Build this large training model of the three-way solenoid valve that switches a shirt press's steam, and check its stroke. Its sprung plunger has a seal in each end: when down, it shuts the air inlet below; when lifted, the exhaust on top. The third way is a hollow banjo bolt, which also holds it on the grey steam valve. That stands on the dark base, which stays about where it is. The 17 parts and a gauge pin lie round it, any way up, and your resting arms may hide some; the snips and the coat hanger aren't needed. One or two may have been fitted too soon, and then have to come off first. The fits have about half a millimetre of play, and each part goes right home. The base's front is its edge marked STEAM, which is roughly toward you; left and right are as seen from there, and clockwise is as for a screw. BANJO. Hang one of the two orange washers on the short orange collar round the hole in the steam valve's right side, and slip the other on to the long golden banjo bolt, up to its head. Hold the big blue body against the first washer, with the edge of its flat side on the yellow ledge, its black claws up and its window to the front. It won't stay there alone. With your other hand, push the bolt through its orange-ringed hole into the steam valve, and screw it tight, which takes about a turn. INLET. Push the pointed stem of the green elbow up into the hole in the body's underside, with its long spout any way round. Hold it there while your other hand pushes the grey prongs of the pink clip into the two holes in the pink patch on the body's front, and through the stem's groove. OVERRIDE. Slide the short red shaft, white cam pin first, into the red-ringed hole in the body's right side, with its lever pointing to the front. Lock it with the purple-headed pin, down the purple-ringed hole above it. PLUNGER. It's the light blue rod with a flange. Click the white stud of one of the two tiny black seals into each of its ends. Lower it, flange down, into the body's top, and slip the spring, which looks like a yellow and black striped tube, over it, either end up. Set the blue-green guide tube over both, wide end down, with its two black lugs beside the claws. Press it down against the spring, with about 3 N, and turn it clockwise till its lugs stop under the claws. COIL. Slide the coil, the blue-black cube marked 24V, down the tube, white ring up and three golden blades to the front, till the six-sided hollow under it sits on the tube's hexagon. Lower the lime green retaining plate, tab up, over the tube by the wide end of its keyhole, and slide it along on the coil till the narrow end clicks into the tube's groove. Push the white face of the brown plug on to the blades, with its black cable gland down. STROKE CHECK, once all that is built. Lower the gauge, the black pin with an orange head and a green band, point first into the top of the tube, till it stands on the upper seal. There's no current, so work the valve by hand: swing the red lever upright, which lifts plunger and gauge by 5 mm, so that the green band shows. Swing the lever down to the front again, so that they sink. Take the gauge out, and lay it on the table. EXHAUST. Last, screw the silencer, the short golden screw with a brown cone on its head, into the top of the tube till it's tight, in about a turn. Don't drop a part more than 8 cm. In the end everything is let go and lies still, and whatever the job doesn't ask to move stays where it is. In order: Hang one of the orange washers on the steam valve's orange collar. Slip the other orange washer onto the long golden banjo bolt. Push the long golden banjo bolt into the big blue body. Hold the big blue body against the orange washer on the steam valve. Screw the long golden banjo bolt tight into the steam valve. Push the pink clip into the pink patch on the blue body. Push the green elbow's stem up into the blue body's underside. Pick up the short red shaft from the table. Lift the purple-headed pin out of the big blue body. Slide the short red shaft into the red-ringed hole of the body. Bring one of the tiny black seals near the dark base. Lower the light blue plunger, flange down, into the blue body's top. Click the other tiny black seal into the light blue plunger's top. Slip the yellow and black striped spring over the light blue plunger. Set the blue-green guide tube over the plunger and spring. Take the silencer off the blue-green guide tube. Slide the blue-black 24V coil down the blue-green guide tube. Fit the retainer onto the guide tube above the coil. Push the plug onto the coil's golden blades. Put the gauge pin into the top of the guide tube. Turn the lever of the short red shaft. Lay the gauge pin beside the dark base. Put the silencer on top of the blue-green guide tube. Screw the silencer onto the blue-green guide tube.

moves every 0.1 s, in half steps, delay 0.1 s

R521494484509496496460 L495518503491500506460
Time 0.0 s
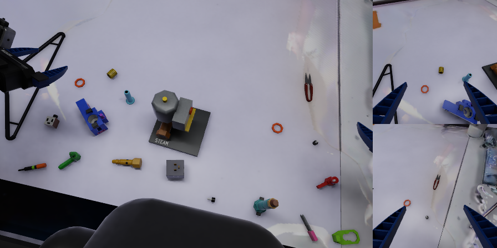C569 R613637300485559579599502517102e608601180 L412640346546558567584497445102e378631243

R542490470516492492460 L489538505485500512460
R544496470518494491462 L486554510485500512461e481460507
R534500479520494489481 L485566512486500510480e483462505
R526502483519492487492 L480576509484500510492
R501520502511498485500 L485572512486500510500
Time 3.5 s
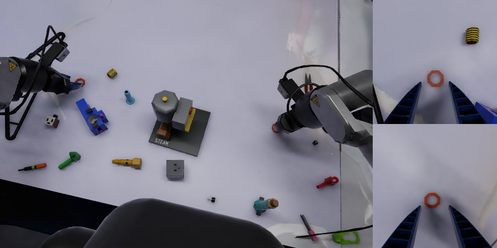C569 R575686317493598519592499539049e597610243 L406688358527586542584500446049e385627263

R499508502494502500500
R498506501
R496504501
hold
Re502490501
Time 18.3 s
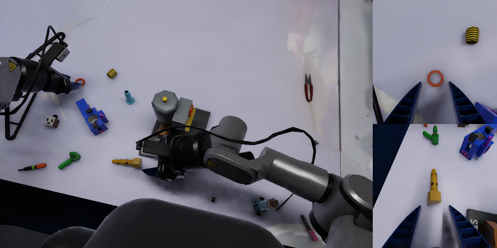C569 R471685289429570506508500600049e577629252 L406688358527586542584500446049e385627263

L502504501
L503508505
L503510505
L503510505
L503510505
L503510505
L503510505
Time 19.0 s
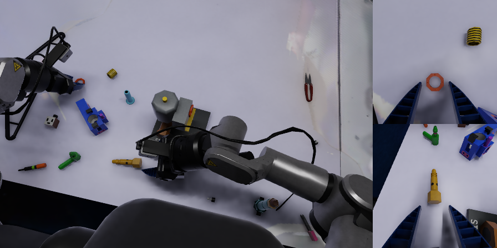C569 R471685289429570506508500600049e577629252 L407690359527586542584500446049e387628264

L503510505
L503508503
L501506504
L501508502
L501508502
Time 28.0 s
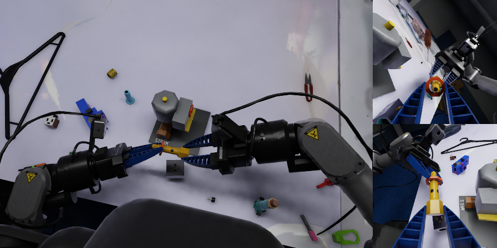C569 R499653286409542501512524596029e599623231 L487648288596497528513416447033e405656205

L507502496
L510502497
L512504497
L508502498
L510500497
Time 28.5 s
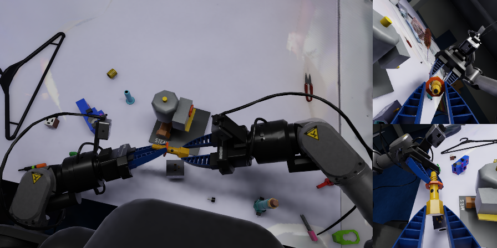C569 R499653286409542501512524596029e599623231 L489649287596497528513416447033e405656205

L512500499
L512500497
L508500498
L508500498
L510502499e492496500
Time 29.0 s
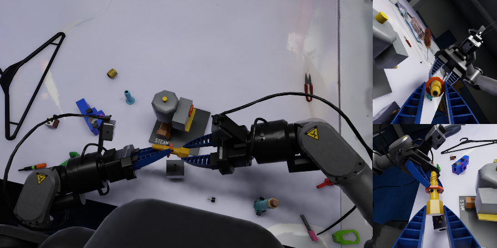C569 R499653286409542501512524596029e599623231 L491650287596497528513416447033e406656205

L512502499e492496500
L509502496
L508502498
L510502497
L512500497
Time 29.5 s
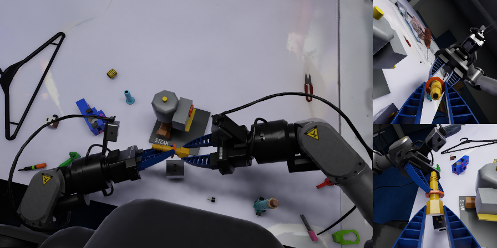C569 R499653286409542501512524596029e599623231 L494651287596497528513416447033e406656205

L508500498
L508500498
L510502499
L508500500
L504500499e492496500
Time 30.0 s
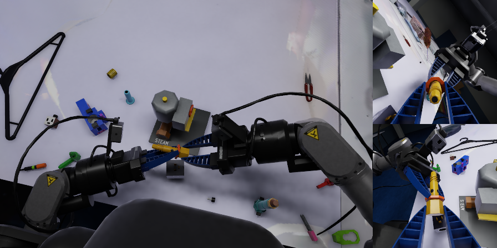C569 R499653286409542501512524596029e599623231 L496651286596497528513416447033e406656205

Le489494499
hold
hold
hold
L499500498500498500518
L499500498500498500518
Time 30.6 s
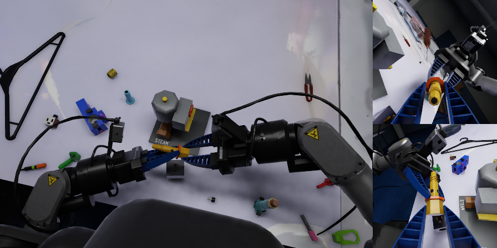C569 R499653286409542501512524596029e599623231 L496651286596497528513416447035e406656206

L500500500500500500514
hold
hold
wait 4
L488498501
L478494504
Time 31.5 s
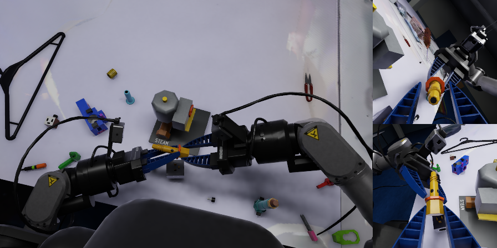C569 R499653286409542501512524596029e599623231 L495650286596497528513416447050e405656205

L456490507
L439486510
L457494509
R518508504498504494490 L457492511502498506500
R535516505497508490490 L444484515503498510500
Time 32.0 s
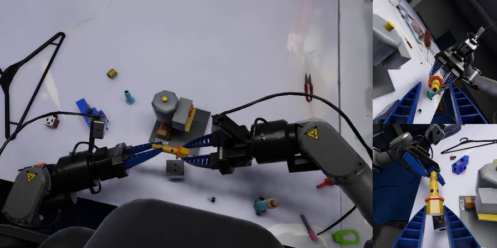C569 R500653286410543501513525596029e600623230 L484648288596498528514417447050e399652206

R539518506499508490490 L444482517503498510500
R548518516497506490490 L458486515506502517510
R559520528497506490490 L464490520509504525510
R561518534499506490490 L470488520510506524505
R561514534498506492490 L472490518512508522500
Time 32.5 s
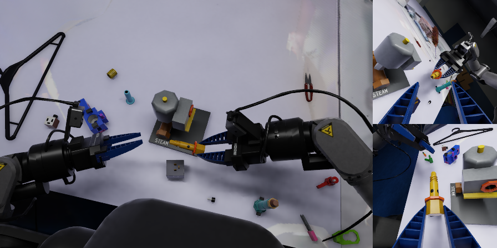C569 R512658291414550505520525595029e602620229 L472644293596512527526423442059e389646212

R562512538498506492490 L472494518512512524500
R560514538498506492490 L474494519512510522500
R550510532498504494490 L470496520514514521500
R545510530498504494490 L462498522517520525500
R541508529498504494490 L461498527521522525500
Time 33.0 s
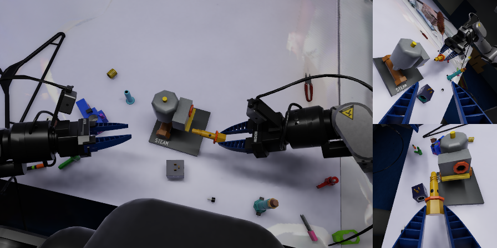C569 R526660299417555508525525593029e601617232 L464644297594529517532437430059e381639225

R541510529498504494490 L465500526523522525500
R533510522 L467504523521524524500
R525508516497502495490 L467504523520524522500e472440553
R522506513497502495490e501478512 L470506520522524519500e473432546
R520506513e501476512 L470512518520526522500
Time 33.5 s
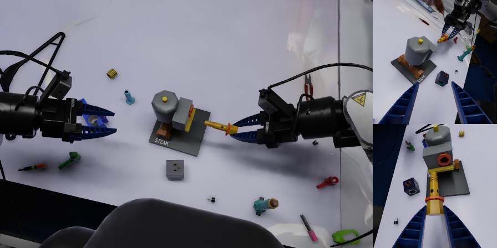C569 R533661304419558508528526592029e600615235 L455645303589546505526460412059e375628239

R526508514498502494490 L471512516520526520500
R524506514498502494490 L472510520522526519500
R524506514498502494490 L474512517520526520500e492440539
R522508513497502495490 L475512517520526520500e491432537
R512506507 L473518515518526520500
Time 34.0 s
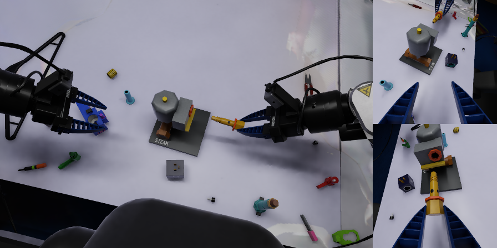C569 R538663308421561509531526591029e600612238 L448648307579562494508481402059e374616250

R504502501 L475516515519528518500
R501504498e506482500 L477514514521528517500e504458532
R503504497e506480500 L479516514519528518500e503452528
R508504498 L476520512518526520500
R504502501 L478518512518528520500
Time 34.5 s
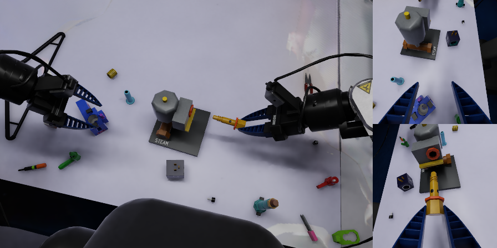C569 R539663308422562509531526591029e600610239 L441653311565575488484499401059e375606258

L482518511520528520500
L485518512519528518500e508470521
L486520508517530518500e508466521
Re504484499 L482520511516528521500
Re506482498 L486522510516528521500
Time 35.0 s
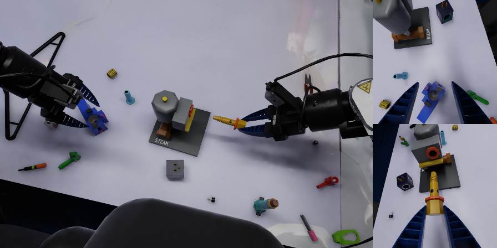C569 R538663308421561509531526591029e600610239 L436658314547588487458509410059e377601263

R504502499 L489522507516530521500
L491522504516530521500e508476514
L491524504516528523500e507474513
L489524505515528525500
L493524504514530523500
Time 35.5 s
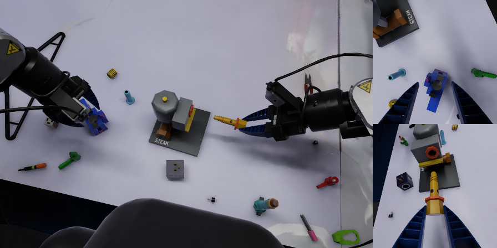C569 R539663308422562509531526591029e600608239 L433665315524597491434510426059e380598267

L497524503514528521500
L498522501511524520500e510484514
L500516500506518515500e509476512
Re502486501 L497512503505512513500
Re502484501 L499512502504510509500
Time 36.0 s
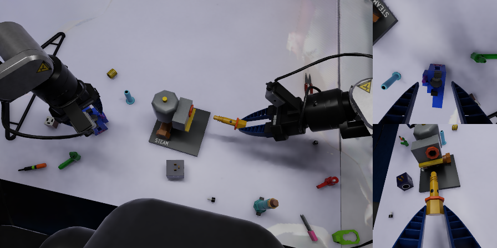C569 R539663308421561509531526591029e600607239 L431670316508600497420504440059e382597270

R504502499 L501512498504510507500
L499512498504510509500e506482507
L500512500504510509500e509478510
L498508501504508507500
L500504500
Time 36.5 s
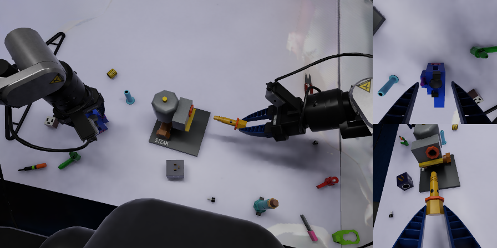C569 R539663308422562509531526591029e601606239 L431673316501600500415501447059e383595272

hold
hold
hold
L501520502
L501538502
